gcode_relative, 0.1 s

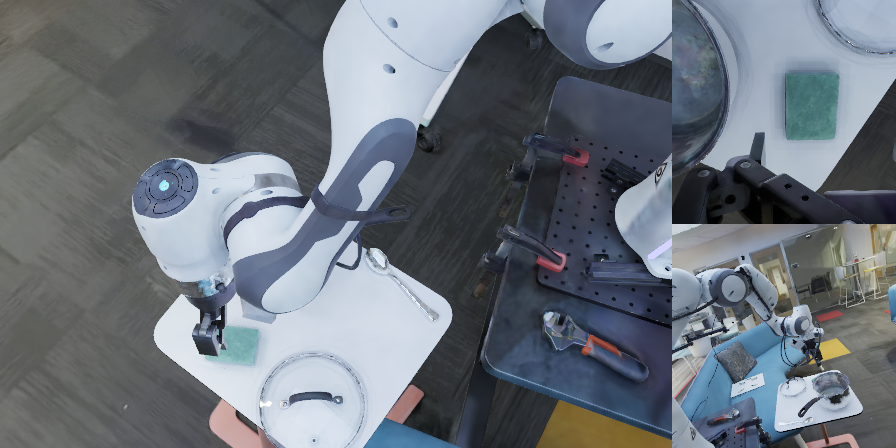R 577 344 131, -3 0 -100, -24 97 1, 90. Camera 313 594 974, 17 -47 -87, -94 -34 0

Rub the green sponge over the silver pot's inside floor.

G91 G1 X0.0 Y0.5 Z-2.2
